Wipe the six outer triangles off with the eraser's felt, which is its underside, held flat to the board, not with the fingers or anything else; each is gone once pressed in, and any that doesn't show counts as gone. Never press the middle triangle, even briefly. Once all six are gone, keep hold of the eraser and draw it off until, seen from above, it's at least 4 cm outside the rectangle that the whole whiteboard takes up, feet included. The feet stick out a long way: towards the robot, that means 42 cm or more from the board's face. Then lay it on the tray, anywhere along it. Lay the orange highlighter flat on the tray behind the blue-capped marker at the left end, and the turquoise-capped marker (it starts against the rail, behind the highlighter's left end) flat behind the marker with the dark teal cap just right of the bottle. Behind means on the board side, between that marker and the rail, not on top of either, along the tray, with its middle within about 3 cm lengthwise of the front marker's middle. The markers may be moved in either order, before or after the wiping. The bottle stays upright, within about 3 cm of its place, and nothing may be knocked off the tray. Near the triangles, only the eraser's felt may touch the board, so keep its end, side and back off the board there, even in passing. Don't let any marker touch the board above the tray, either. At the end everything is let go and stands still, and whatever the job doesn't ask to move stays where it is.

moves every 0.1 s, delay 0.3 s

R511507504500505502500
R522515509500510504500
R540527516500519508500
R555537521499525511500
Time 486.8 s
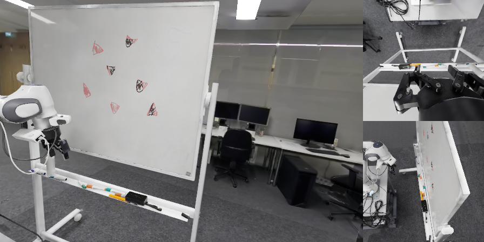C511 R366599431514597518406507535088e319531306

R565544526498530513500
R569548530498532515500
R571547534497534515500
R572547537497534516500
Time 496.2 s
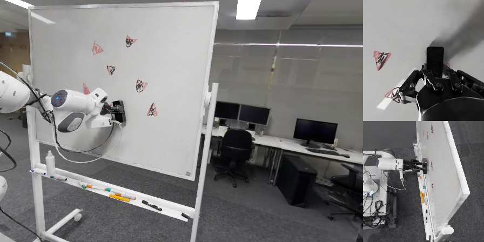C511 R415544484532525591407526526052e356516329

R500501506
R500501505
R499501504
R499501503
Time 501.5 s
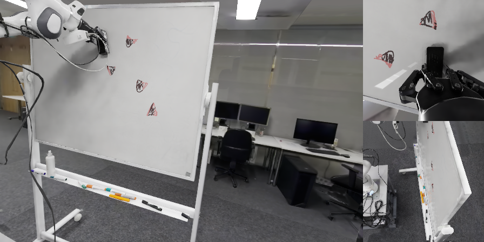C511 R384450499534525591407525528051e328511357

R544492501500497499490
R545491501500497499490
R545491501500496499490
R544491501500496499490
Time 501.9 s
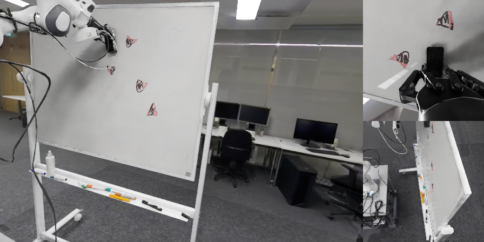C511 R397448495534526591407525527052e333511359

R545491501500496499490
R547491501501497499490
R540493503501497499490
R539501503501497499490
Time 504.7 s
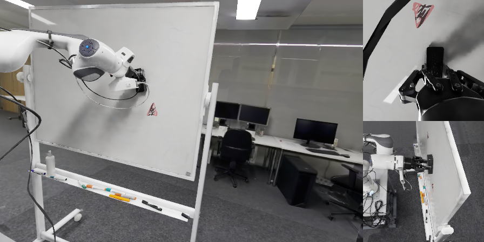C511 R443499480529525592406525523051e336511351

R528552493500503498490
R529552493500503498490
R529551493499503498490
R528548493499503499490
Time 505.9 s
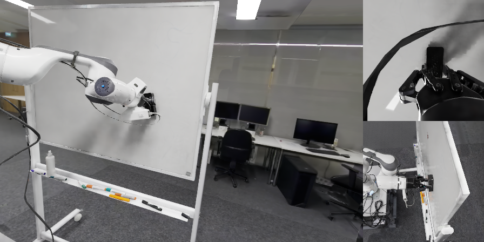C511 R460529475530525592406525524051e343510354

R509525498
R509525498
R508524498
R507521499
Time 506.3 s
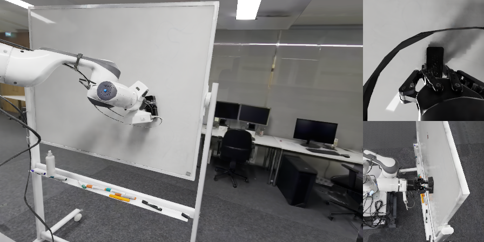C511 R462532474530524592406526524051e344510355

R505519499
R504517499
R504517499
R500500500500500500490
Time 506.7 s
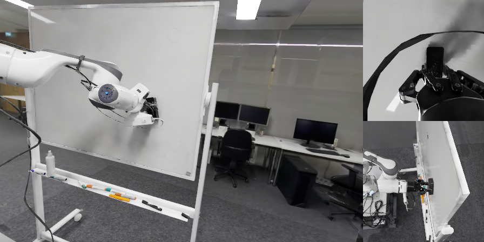C511 R463534474530524592406526524051e345510356

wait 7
R496501485
R492501469
R487503446500501502490
R482508425499503504490
R480516409497506509490
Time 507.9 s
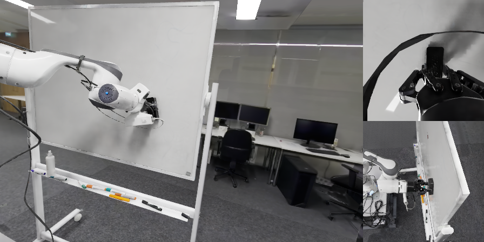C511 R463533473530524592406526523051e344510354

R478523402496508513490
R477529400496509516490
R478533400496511518490
R479535402495511519490
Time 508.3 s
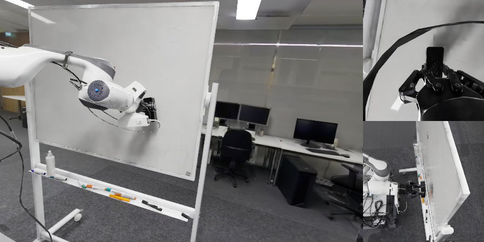C511 R463533456533528590406523527051e338511346

R480536404495512520490
R481535406495512520490
R482534407495513519490
R483533408495513519490
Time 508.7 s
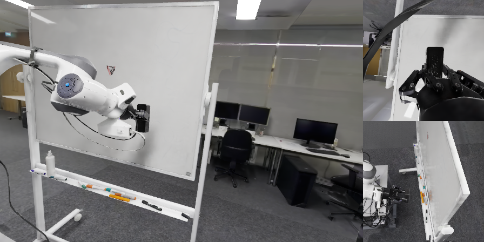C511 R460539431536537586407510535051e327514336

R484532410495513519490
R485532411495512519490
R486531412495512519490
R488531413495513519490
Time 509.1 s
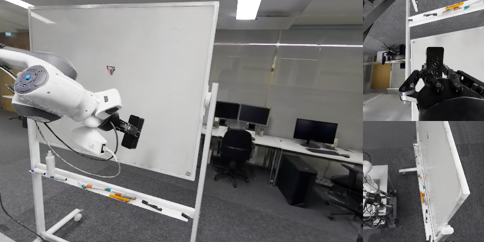C511 R457548399539551577413493549051e315518333

R490529414495513520490
R495533417494514522490
R500539420493515524490
R508545437492515525490
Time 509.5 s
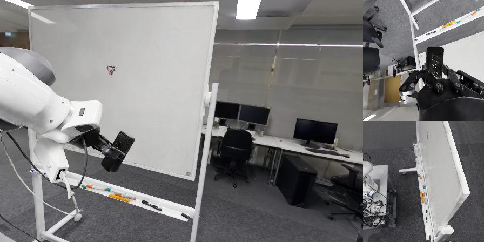C511 R454557371537563569423479560051e310519335

R513549453492515525490
R519553478492514524490
R523556494492514524490
R527560518492513523490
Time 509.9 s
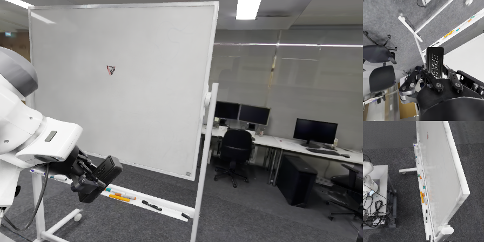C511 R452568348532574559440468573051e314517338

R532562536491513521490
R536561552492512518490
R538559562492511516490
R537555566494511514490
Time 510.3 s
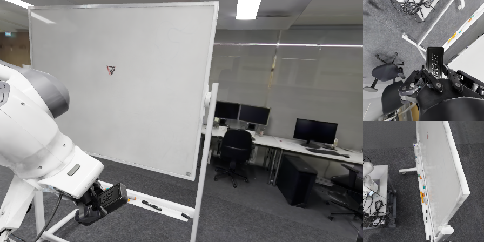C511 R456584347520584551460460582051e328513342

R538552568495511512490
R538551568496510511490
R538550568496510511490
R539551568496510511490
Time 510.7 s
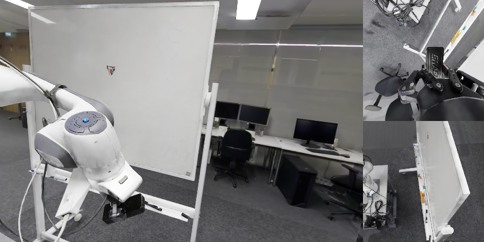C511 R465601366508590542476461589051e344511350

R540551568496511511490
R541552569496511511490
R541552569496511511490
R542553570496510511490
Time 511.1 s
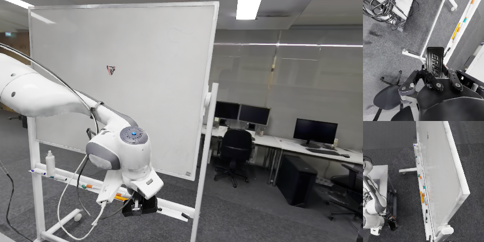C511 R473616388499593538489462592051e361514360

R542553570496510511490
R541552571497510512490
R539552571497510513490
R539551572497510513490
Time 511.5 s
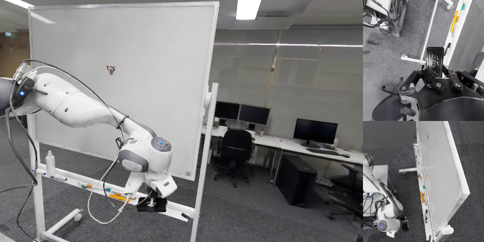C511 R482630409492594533502467594051e378522373

R540551572497510513490
R539547568497509513490
R538544563498508512490
R533534549499507509490
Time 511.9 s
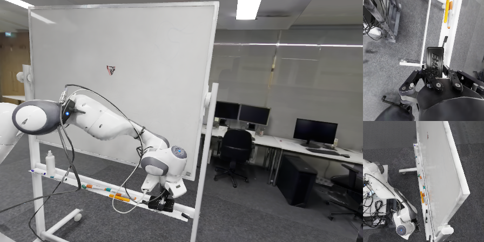C511 R490645430483594530515472595051e393538385

R532522539501505505490
R527506525502504502490
R519498513503503501490
R513495506503502501490
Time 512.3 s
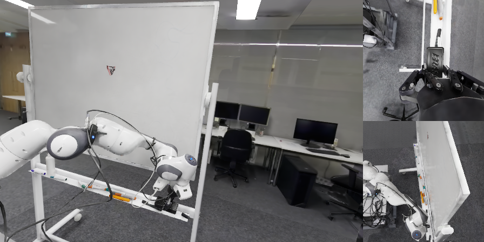C511 R496660447473593527524480595051e405560392

R509495503503502501490
R507495503503502501490
R505497503503502501490
R504498502503501501490
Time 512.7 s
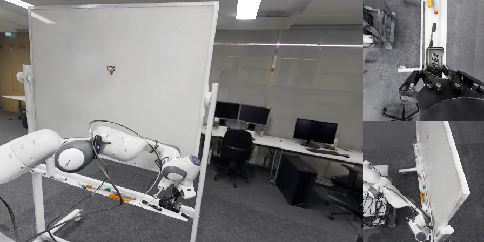C511 R500661451473593527526480595051e409570393

R502499501
hold
hold
hold
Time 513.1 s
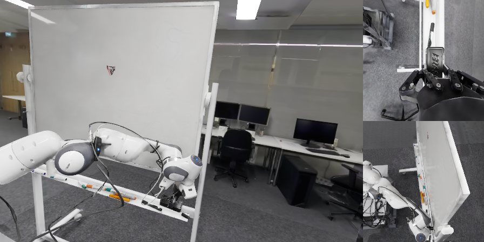C511 R501660451473592529527478594051e410571392

hold
hold
hold
hold
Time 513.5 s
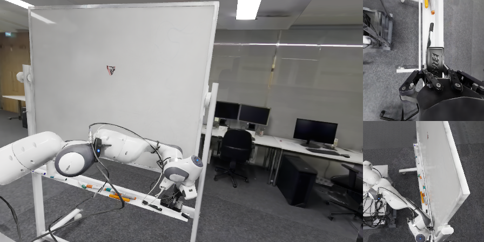C511 R502660452473591530528478593051e411572392

R497509502
R494517505
R492526508
R491531510
R494528509
R497523507500501497490
R499515505501501497490
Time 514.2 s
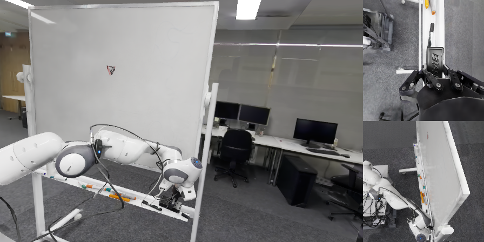C511 R500664453471591530527478594051e411573392

R500510503501501497490
R501506501
R501504500
R501504499500500497514
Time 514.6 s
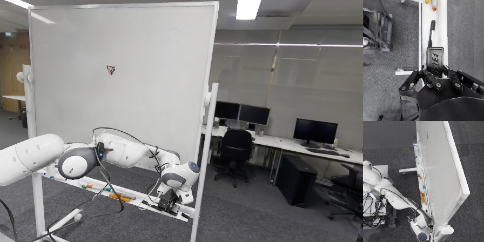C511 R498670455471591529528479594051e410576394

R501504499500500497513
R501504499500500497513
R501504499500500497508
R499502499
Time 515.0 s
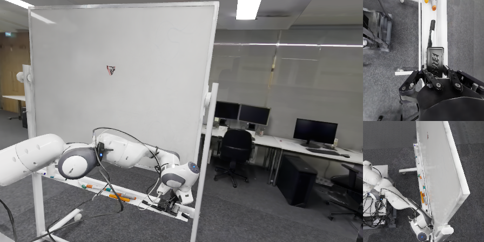C511 R498671456471591530528478593054e410576394

R498500499
R498497498
R498496498
R499497498
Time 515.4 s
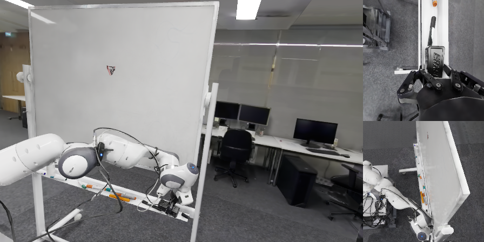C511 R499672456474592530528478593064e410575394

hold
hold
hold
R501502501
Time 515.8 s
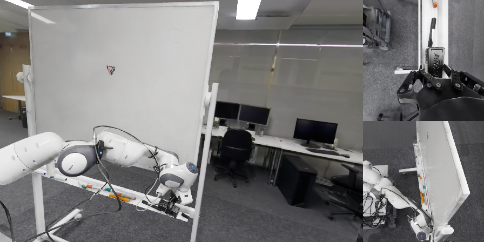C511 R498671455474592530527477593064e410573394

hold
hold
R502501501
R502501500
R502501500
R502501500
R502501500
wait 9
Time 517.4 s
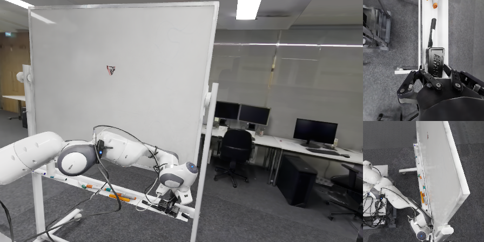C511 R498671455474592530527477593064e409573394

hold
hold
hold
hold
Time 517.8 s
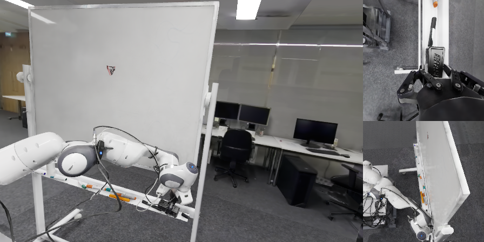C511 R498672455474592530527477594064e410574394

R503486495
R507473491
R505461488
R500453486
R484458489
R470466494499499501500
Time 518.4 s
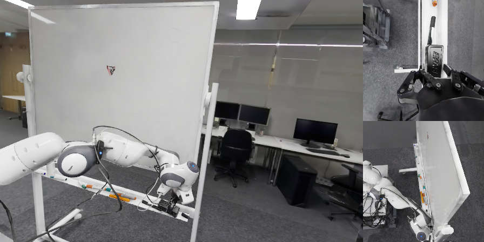C511 R500670455475592530527477593064e410574394

R445479500499499500500
R426488504
R408494508498498498500
R396495510499498497500
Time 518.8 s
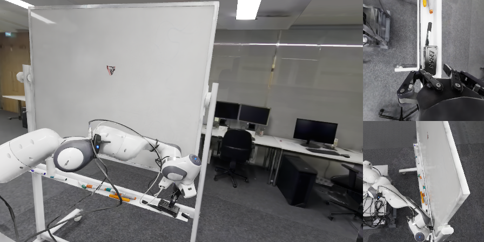C511 R501659453476592532528475593064e408566393

R390498511500498497492
R387499511501498497492
R388503512501498497485
R391505512501498497492
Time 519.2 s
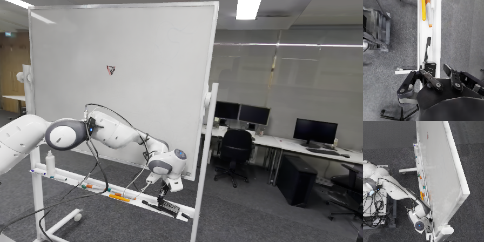C511 R483658460478593530526476593064e397550397

R394507513501499497485
R397508514500499497493
R399508515500499497486
R401508515500500496492
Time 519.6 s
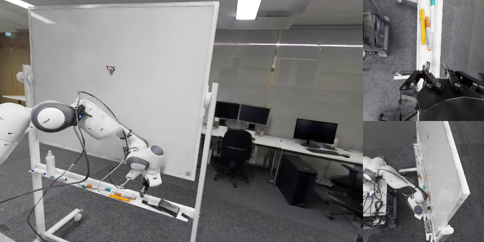C511 R457661469481593531524474594047e383537399

R410506512500500496485
R418505509499500497492
R437501502499500497494
R453499497
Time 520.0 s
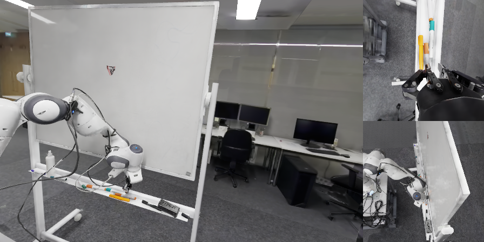C511 R431665479483594531523473593031e373531400

R470496491
R481495487
R487494486
R488494486
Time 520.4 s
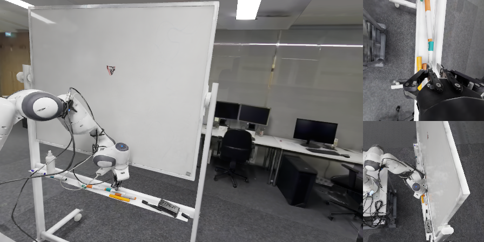C511 R414668484486594531522473594024e366530402

R488494487
R487495487
R487496488
R488498489
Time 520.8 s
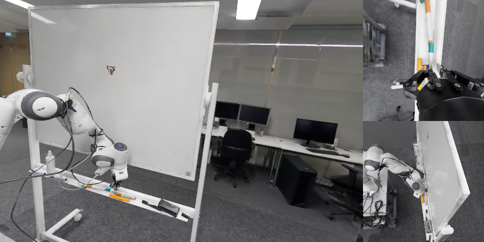C511 R414668484486594531522473594024e366529402

R492500492
R496502496
R500502499
R502503501
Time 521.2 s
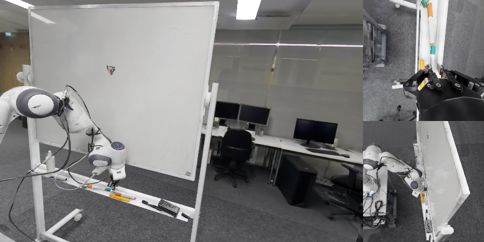C511 R411666482487594531522472594024e364527399

R502502502
R502502502
R502502502
R502502502
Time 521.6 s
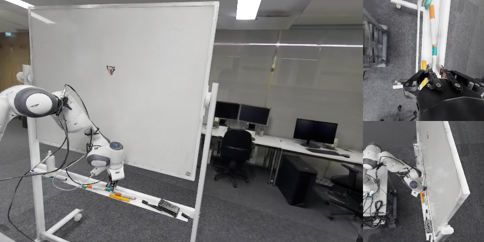C511 R410666481486594531522473594024e363526399

R502502502
R502502502
R502502502
R502502503
R502502503
R502502503
R501501502
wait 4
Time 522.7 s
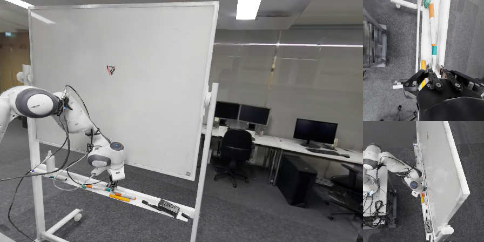C511 R410667481487594531522473594024e364527399

hold
R501504502
R500507505
R499508506
R498509508
R498509508
R498509509
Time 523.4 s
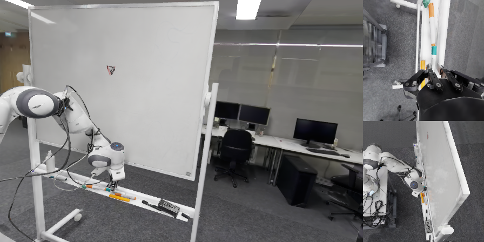C511 R410667482486594531522473594024e364527400

R498509509
R498509509
R497507508
R498505505
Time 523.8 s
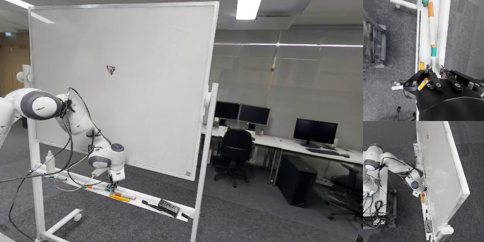C511 R410670484486594530522473594024e365529402

R497502504
R497501503
R495500503
R500500500
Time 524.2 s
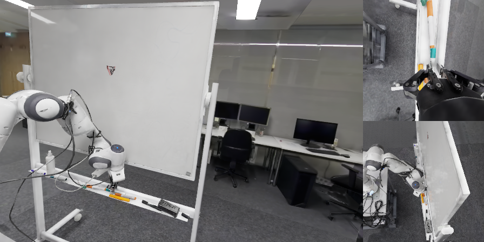C511 R409672485486594530522473594024e366530403

R500500500500500500500
hold
hold
hold
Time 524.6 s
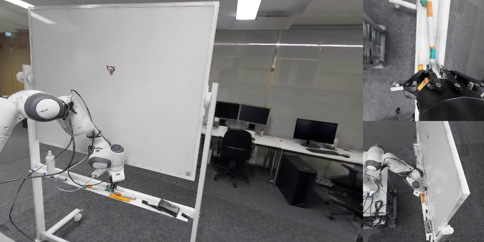C511 R408672486486594531522473594024e366530403

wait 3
R497501502
R494502505500500499500
R494503505
R495505505
R497506503
R498507502
R499507502
R498507502
R498507502
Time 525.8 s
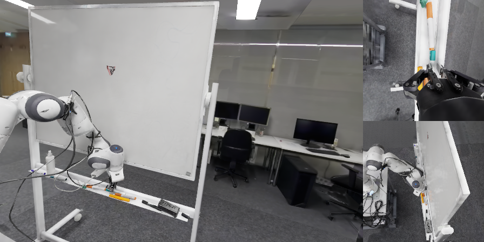C511 R407672486486594531521473594024e365531404

R498507502
R498506501
R498505501
R498505501
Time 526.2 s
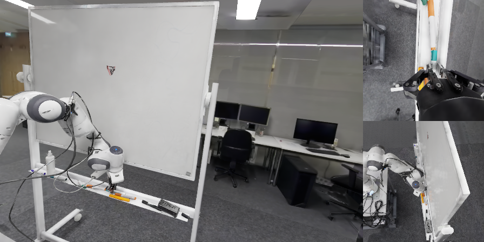C511 R407675486486594530522473594024e366532405

R498505500
R500503499
R502502499
R502502499
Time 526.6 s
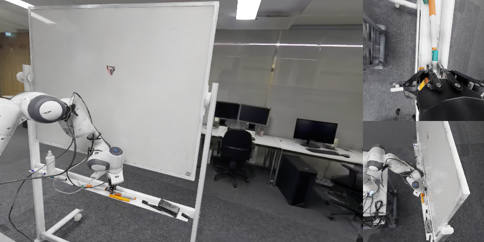C511 R407676486486594530522473594024e366532405

R502502499
R502502499
R502502499
R502502499
R502502499
R502502499
R502502499
R502502499500500499476
R502502499500500499476
R502502499500500499479
R500501499500500500483
